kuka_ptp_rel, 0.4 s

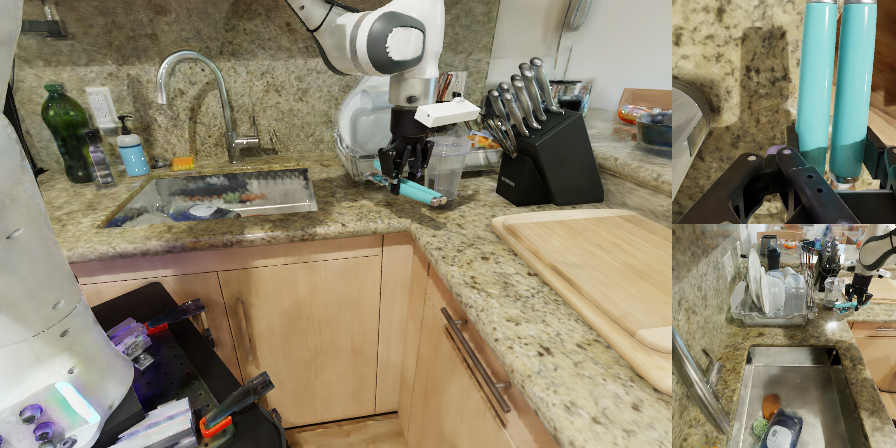R joints 6 24 -13 -108 8 130 -95, 622 -64 84, -2 0 -100, -99 13 2, 48. Camera 62 -449 348, 60 65 -47, 72 -69 -3

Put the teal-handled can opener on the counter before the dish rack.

PTP_REL {A1 3.53, A2 0.54, A3 1.69, A4 0.75, A5 -0.75, A6 0.00, A7 5.65}
GRIP(7.4)
